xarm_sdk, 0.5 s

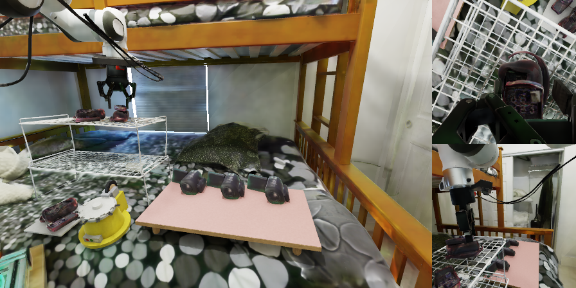R 422 448 406, -11 -7 -99, -92 40 7, 61. Camera 217 -471 509, 57 77 -30, 80 -60 -2
arm.set_servo_cartesian([421.6, 447.6, 405.9, 176.0, -6.1, -113.0])
arm.set_gripper_position(587)

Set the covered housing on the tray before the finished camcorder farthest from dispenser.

arm.set_servo_cartesian([420.9, 449.2, 406.7, 175.2, -5.9, -113.5])
arm.set_gripper_position(850)
